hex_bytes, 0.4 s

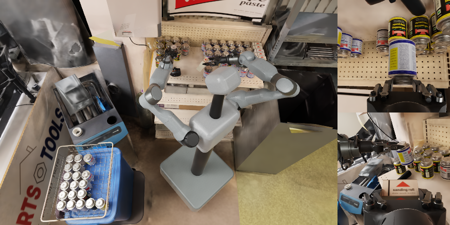R 268 1294 1211, -84 44 30, 44 26 86, 75. L 35 1291 1350, 21 32 92, -97 0 22, 44. Camera 1503, 0 86 51, 100 0 0

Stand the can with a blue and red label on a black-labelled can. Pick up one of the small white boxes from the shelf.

8008008008008008009F475F757A6C919820861FFF
